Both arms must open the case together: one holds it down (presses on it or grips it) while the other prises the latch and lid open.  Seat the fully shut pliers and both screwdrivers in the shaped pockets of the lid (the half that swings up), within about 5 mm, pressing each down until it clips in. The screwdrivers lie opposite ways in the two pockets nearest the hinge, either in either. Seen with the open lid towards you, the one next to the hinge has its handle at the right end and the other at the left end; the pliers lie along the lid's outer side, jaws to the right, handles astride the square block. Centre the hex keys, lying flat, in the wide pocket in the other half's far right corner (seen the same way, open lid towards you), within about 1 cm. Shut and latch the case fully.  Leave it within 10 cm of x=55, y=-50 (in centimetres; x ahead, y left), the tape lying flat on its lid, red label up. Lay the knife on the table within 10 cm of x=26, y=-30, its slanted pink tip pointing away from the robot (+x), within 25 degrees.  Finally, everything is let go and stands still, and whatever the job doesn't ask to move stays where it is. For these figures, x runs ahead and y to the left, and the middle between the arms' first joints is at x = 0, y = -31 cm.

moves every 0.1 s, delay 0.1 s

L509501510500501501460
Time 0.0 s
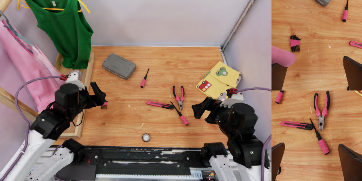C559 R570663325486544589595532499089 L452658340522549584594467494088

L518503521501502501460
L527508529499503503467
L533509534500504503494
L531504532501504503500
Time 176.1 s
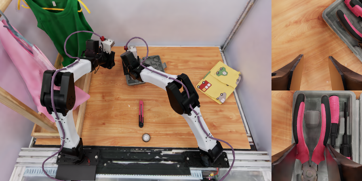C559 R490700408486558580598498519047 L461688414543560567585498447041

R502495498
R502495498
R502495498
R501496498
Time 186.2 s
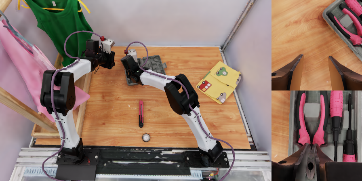C559 R490706406487559579598497519012 L461688414543560567585498447041

R515549479486498490500
R515549479486498490500
R515549479486498490500
R515549479486498490500
R515549479486498490500
R511537485490498493500
R506525492494499496500
R503513496497499498500
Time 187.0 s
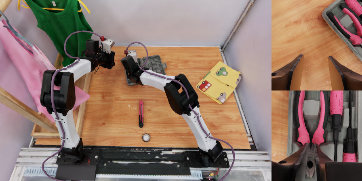C559 R490706406487560579598497519012 L461688414543560567585498447041

R501502501499499500500
R500490501
R500478501
R498465503501499501500
R496452506502499502500
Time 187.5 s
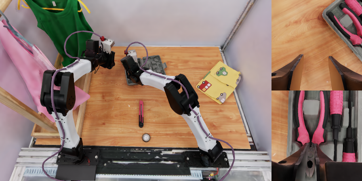C559 R490706406487560579598496519012 L461688414543560567585498447041

R496454506503500503500
R497460505503499503500
R499469502502499502500
R501476501
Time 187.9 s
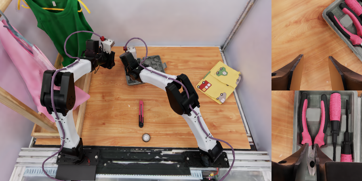C559 R489700407487559580598497519012 L461688414543560567585498447041

R501477501
R500477502
R499477503502500502500
R498479504503499502500
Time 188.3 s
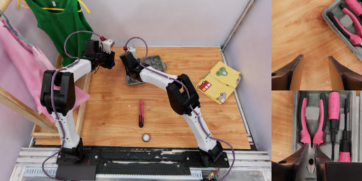C559 R490698407487560579598496519012 L461688414543560567585498447041

R499487503
R501498501
R501506500
R501509500
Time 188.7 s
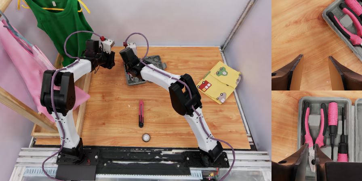C559 R489692408485557581598499519012 L461688414543560567585498447041

R501509500
R501509500
R501509500
R501508500
R501508500
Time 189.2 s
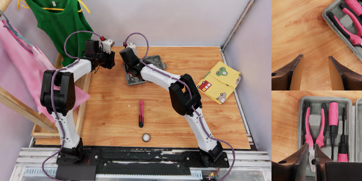C559 R489692407485557581598498520012 L461688414543560567585498447041

R500508499
R500508499
R500508499
R501506500
R500505501
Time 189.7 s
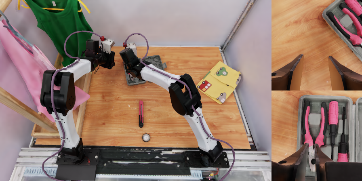C559 R489693407485557581598498520012 L461688414543560567585498447041

R500504501
R500504500
R500504500
R505502489493501497519 L494500498500498500460
R510500477486502493519 L488500496500496500460
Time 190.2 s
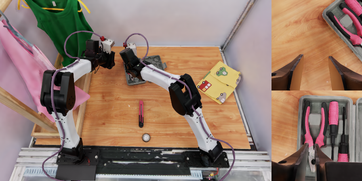C559 R489693407485557581598498520014 L461688414543560567585498447035

R505499467482502494514 L488500496500496501473
R497494464482502497500 L490497497501496500500
R491497462484502500500 L494491501502497500500
R489503461484501500500 L497489501503498500500
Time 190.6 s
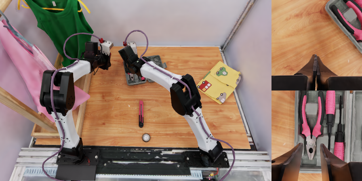C559 R490691402488566574598496519030 L459691412542562566586497449000

R490506465486501499500 L497488502503498500500
R493507473489501499500 L497488502503498500500
R495507480492501499500 L497489502503498500500
R496508483493501499500 L497489501503499500500
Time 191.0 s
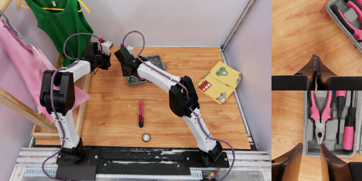C559 R488692395489573567598498519030 L459691412541562566586497449000

R494508485494500499500 L498490501
R493507486495500499500 L499493501
R492505486496499499500 L499498501
R492502488497500500500 L500502500
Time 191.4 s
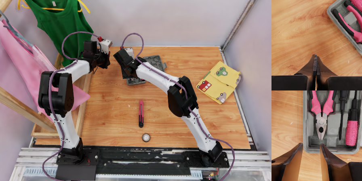C559 R487695392490576564598497519030 L458688413541560569587498450000

R494499490 L500503500
R495498492 L500503500
R496498492 L500503500
R497498493 L500503500
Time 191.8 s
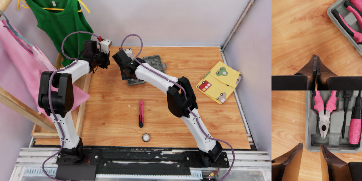C559 R486696391489577563598497519030 L458688413541560569587498450000

R497498493 L500503500
R497498494 L500503500
R497498495 L500503500
R499499497 L500503500
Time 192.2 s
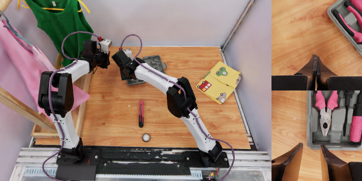C559 R486695390490577563598498519030 L458688413541560569587498450000

L501503500
L501503500
L501503499
L501503500
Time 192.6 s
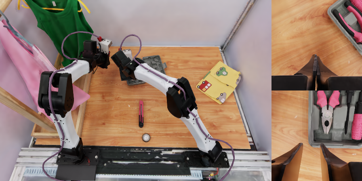C559 R485695389490578562598498519030 L458688413541560569587498450000

L501503500
L501503500
L501503500
L501502500
L500502500
L501502500
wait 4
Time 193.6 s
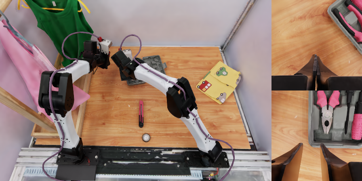C559 R485695389490578562598498519030 L458689413541560568587498450000

hold
R497507505501500501500
R493515508502501502500
R493523508
R495529506
R498525503
R500522502
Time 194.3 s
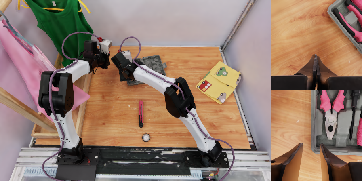C559 R484701391489577563598499519030 L458689413541560568587498450000

R499518502
R500518502500501500500
R501516500
R502517500499501499500
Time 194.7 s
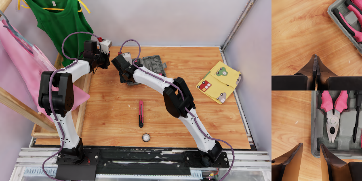C559 R483703391488576563598499519030 L458689413541560568587498450000

R503518499
R503518500498501498500
R503519499498501498500
R503516499498501498500
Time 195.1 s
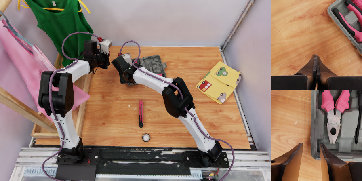C559 R484706391489577563598499519030 L458689413541561568587498450000

R502511500
R501506500
R501505500
R501505500
R501505500
R501505500
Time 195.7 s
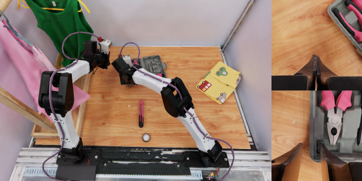C559 R484708391490578562598498519030 L458689413541561568587498450000

R501504500
R501502501
hold
hold
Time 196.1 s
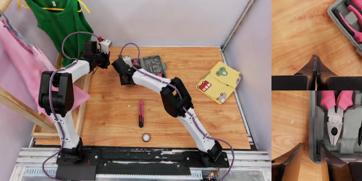C559 R484709391490578562598498519030 L458688413541560568587498450000

hold
R501500501500500500470
R501499501500500500470
R501500501500500500481
R500500500500499500491
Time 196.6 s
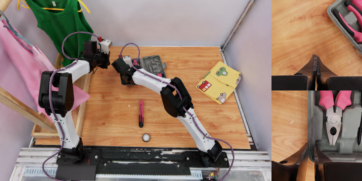C559 R484709391490578562598498518010 L458688413541560568587498450000

R500500500500499500491
R500499500500499500491
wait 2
R493488502500499511491
R486476504500497521491
R487463503499497531491
R489450503498497538490
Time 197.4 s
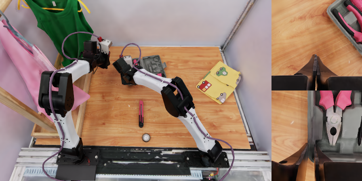C559 R484709391486578562598502519011 L458688413541560568587498450000

R495439502496497544490 L516496497502505498500
R501432501495497547490 L532491495505510497500
R510432499495497547490 L552487490507515495500
R517434498495497546490 L569484486508520494500
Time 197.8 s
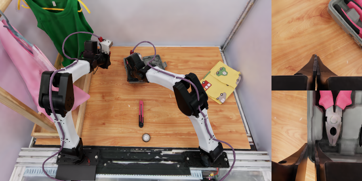C559 R487701390460573556592535520012 L461688412543560568585497448000

R522436496495498545490 L577483483509523493500
R524437495495497545490 L577483481509523493500
R526439494495497544490 L572485484509521494500
R529441493495496544490 L570487487509519495500
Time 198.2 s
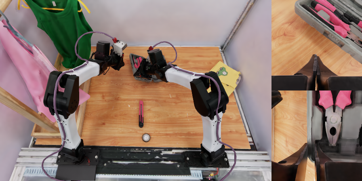C559 R497691391437557553573567515012 L483685407560553560572496431000

R532444492496495543490 L560490495506512497500
R535447491496494543490 L550494502503505499500
R538452491496494541490 L543496507
R539457490496494539490 L538498509
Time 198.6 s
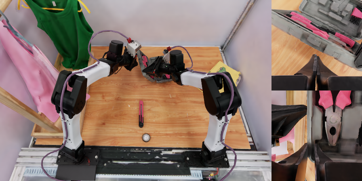C559 R510683391421533551543590508011 L502681404570548553561498421000

R536476493494497532490 L537499508500499500500
R532494496492499526490 L537501506500499500500
R516498495494497518519 L525504503
R507499494495497511519 L512506502
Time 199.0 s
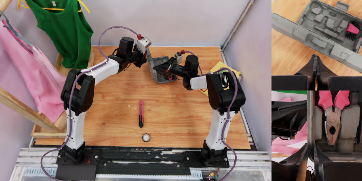C559 R522679392415511552515599503010 L514677407572545553560499420000

R500499493495497505517 L502507500498498502500
R496494492498497503500 L499508501498498502500
R495494493499497502500 L499507501498498501500
R496494493500497502500 L499507501
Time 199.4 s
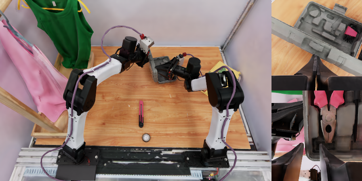C559 R524679391415509552510600499028 L516677407571546553560499420000

R496494494500497501500 L500507501
R496494494500497501500 L500507500
R496495494500497501500 L500505500
R497495495
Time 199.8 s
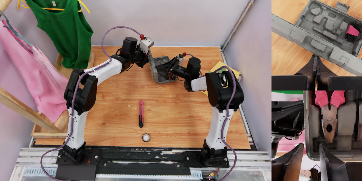C559 R524679391415508552509600499028 L516679407570547554561499421000

R498495496 L501498499
R499495497 L501497499
R499495498 L501498499
R499495498 L501498499
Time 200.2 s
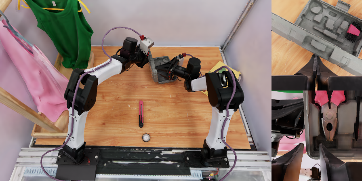C559 R524679391414508551508600498028 L516680407570547554562498421000

R499495498 L501497499
R499496498 L501498499
R499496498 L501497499
R499497499 L501498499
R499498499 L501498499
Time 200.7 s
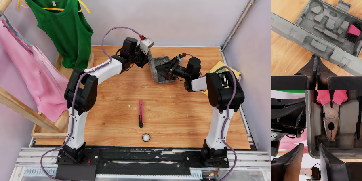C559 R524678390414508551508600499028 L516680407570548554562498421000

L501498499
L501498499
L501498499
L501498499
L501498499
L501498499
L501498499
L501498499
L501498499
L501498500
R512500498500498500500 L501498500
R525500496499495500500 L501498499
R542512500497496494472
R554525506495498488472
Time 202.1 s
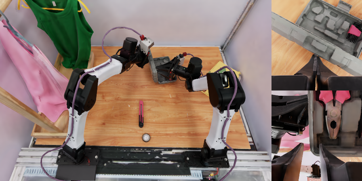C559 R526678389412507548508600499023 L516680407570547554562499421000

R562537509497497476483
R564543509499493466500 L498500500
R565541514502492460500 L498500500
R568542517503492457500 L498500500
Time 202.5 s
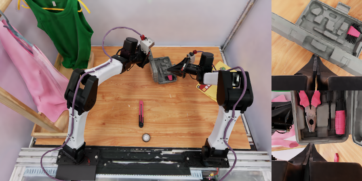C559 R543684394415523547525597499000 L517679407570547554561499421000

R577542532508495453500 L498500500
R585548546511499449500
R576568535503502456500 L505501502498499501500
R555584512492504465500 L513502504497499502500
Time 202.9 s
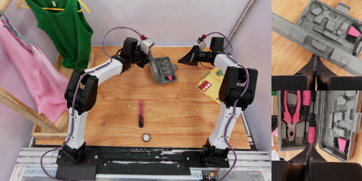C559 R562683409426543552559579518000 L517679407570547554561499421000

R525586498490503475500 L525501508497499502500
R505578498494501481500 L537499512497498502500
R488557494496499487500 L547506513498498502500
R477544490495498492500 L548518509496498503500
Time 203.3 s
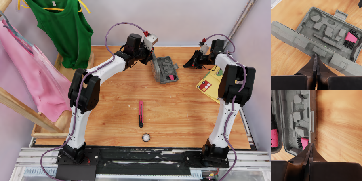C559 R569701409439560552575564514000 L526672410572544554560499420000

R484532493495499495500 L544530509496497504500
R495524497496501496500 L540537510496497504500
R506518502497503496500 L533545511497496504500
R510517502497504496500 L528547511498495504500
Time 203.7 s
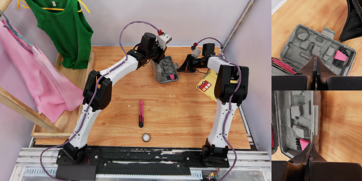C559 R563704407438562548576563516000 L540675411574543552558499419000

R510518501497504497500 L519549509498495503500
R510517501497503497500 L515547508499496502500
R508517500497503497500 L507546506499496503500
R505516499496502498500 L504544504499497503500
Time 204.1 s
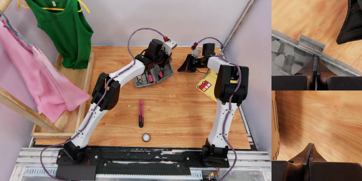C559 R564705408440563549578561515000 L547688411573545551558498419000

R517515499496501490500 L490527504497497507500
R528513500497501482500 L477516503493498511500
R532503507500501477500 L464509503493498512500
R531493516503501475500 L457500503494499511500
